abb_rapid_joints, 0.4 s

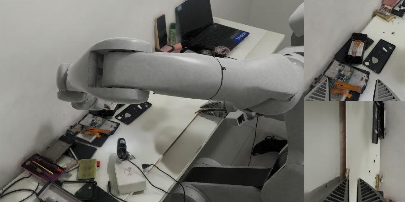R joints -121 -51 -34 -139 -65 -54 -7, 324 -211 26, 90 0 -43, 43 0 90, 14. L joints -61 52 157 -102 -88 10 -24, 584 152 178, 34 -54 -77, -85 -52 -1, 79. Camera -79 780 926, 43 -64 -63, -83 -55 -1
T_ROB_R: MoveAbsJ [-121.5,-51.1,-33.8,-139.1,-65.1,-54.4,-6.6], vmax, fine, tool0;
T_ROB_R: g_MoveTo 14.4;
T_ROB_L: MoveAbsJ [-60.6,52.4,157.4,-102.0,-87.9,10.3,-23.8], vmax, fine, tool0;
T_ROB_L: g_MoveTo 79.3;

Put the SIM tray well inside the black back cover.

T_ROB_R: MoveAbsJ [-121.1,-48.7,-34.0,-134.2,-62.7,-51.5,-12.3], vmax, fine, tool0;
T_ROB_R: g_MoveTo 16.0;
T_ROB_L: g_MoveTo 80.4;
